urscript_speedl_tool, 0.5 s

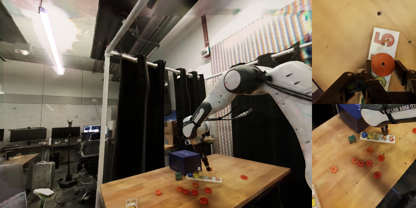R 317 307 860, 30 95 -5, -23 2 -97, 36. Camera 379, 1 -14 99, 100 5 0

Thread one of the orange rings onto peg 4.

speedl(in_tool([0.001, 0.000, 0.000, 0.00, -0.01, 0.00]), a=5)
rq_move(254)
